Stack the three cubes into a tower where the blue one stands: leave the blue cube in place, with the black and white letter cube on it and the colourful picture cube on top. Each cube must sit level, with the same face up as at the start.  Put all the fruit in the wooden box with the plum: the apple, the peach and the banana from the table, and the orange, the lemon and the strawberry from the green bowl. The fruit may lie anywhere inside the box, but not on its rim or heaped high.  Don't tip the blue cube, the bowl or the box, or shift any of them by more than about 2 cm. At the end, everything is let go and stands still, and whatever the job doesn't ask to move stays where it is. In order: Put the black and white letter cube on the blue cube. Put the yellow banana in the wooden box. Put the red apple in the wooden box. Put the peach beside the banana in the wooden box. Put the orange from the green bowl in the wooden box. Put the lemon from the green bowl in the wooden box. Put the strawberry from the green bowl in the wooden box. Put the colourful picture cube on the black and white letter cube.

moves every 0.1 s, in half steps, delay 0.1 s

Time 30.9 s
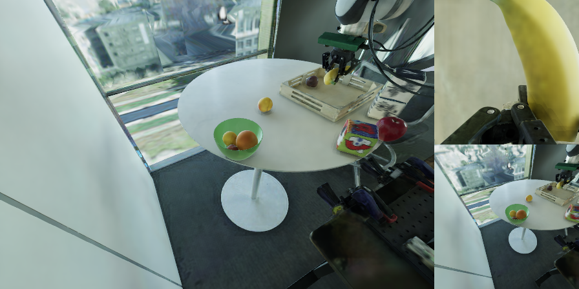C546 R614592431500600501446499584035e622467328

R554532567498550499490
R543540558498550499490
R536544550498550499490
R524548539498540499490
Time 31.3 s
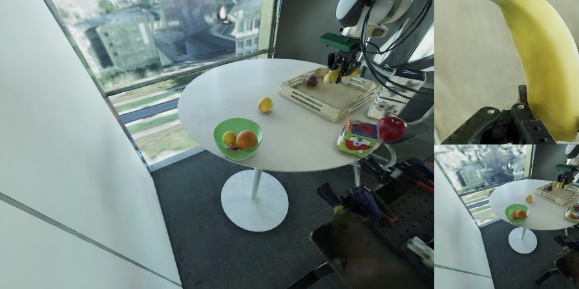C546 R622596438500600501470499595035e622472333

R516546532498528499490
R512534527500516500490
R509528525500508500490
R510524526
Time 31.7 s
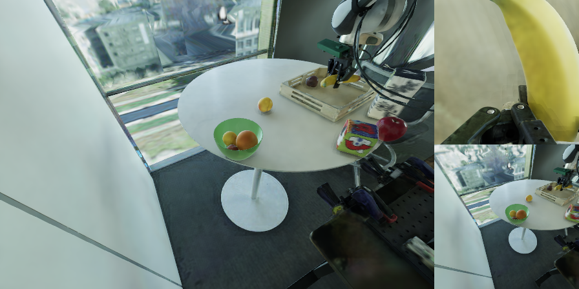C546 R623603439500600499483501599035e621477337

R510522526
R510522526
R509524525
R509520525
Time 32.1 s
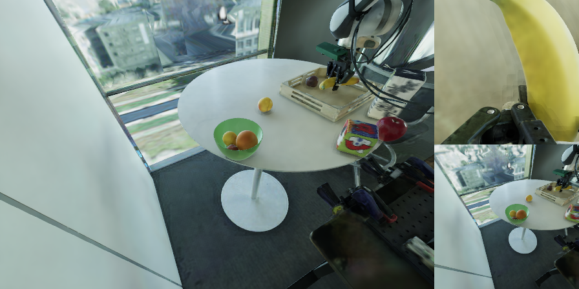C546 R623605439500600498485502599035e620478339

R509518525
R507518524
R507514524
R507510524
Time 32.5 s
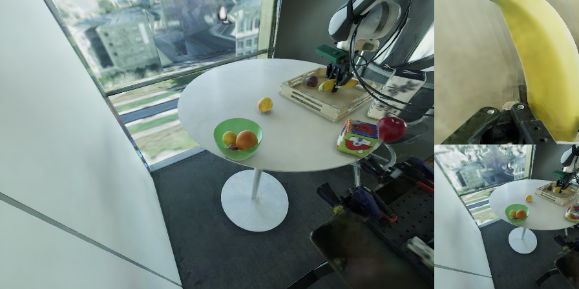C546 R623607439500600498485502599035e620479339

R507506524504500500515
R507504524504500500515
R504504521503500502515
R504504514502500501511
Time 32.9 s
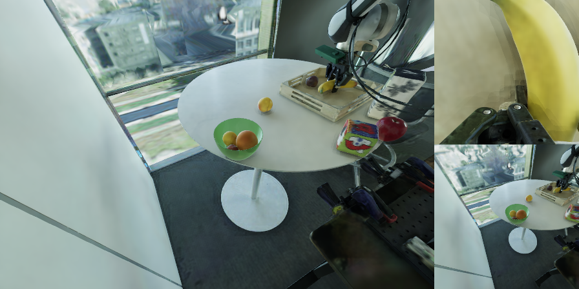C546 R624608441500600499485501599044e620480340

R501504507
hold
hold
hold
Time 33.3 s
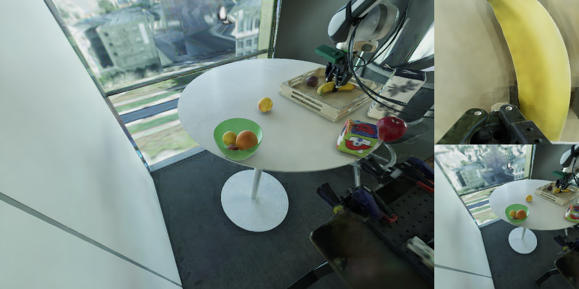C546 R624609443500600500486500599051e620481341

hold
hold
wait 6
R501470498
R502440497
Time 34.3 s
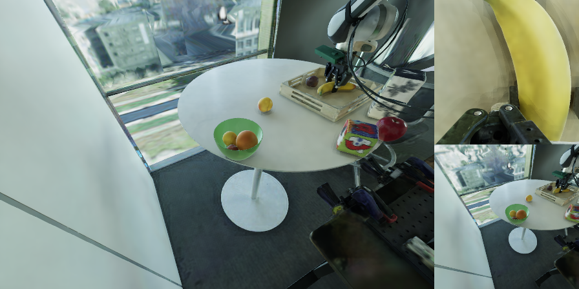C546 R624609443500600500485500599051e620481341

R502394488
R503358474
R505340446
R508338420
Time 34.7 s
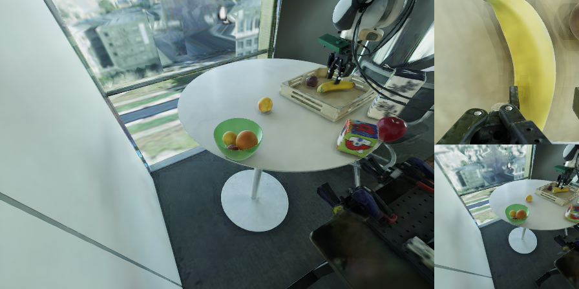C546 R624596444499600502485498599051e622476337

R513358383495502497500
R511408394493502496500
R512422376493504496500
R513446374494504494538
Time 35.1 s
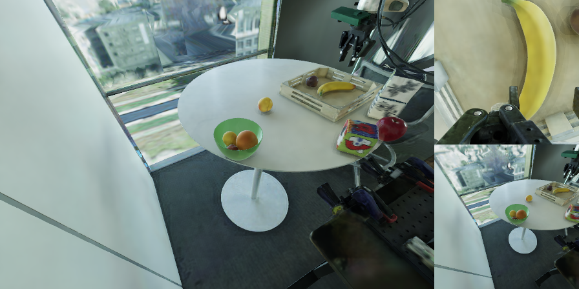C546 R625576436498600502484498599051e625464324

R513458370496504495538
R512462367496504495536
R510472391497504496527
R512478392499502497518
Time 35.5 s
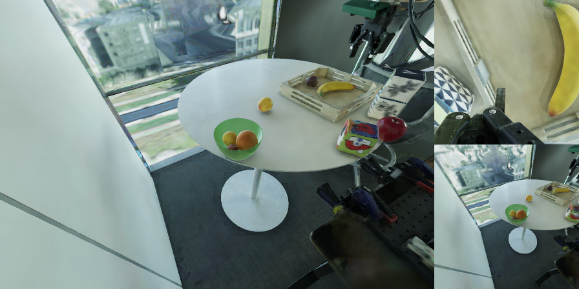C546 R626570422499600500484500599075e630457312

R510486391499502497510
R513490383
R510492405
R509492402
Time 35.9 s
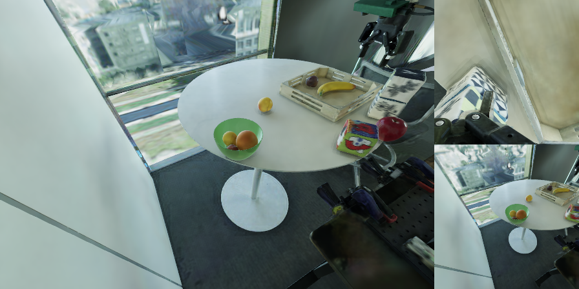C546 R627568409499600499484501599089e635453301

R508496399
R509498390
R506498407
R505502404
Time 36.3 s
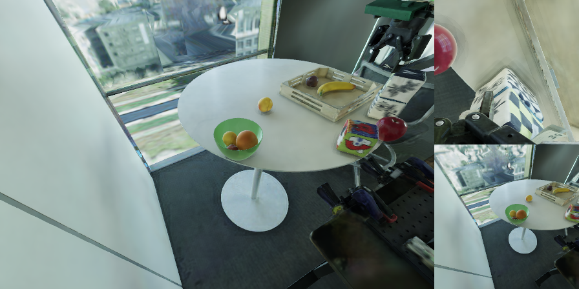C546 R629568396499600498484502599089e640450291

R507506401
R509512393504504497500
R510508412504504497500
R512516413505504498500
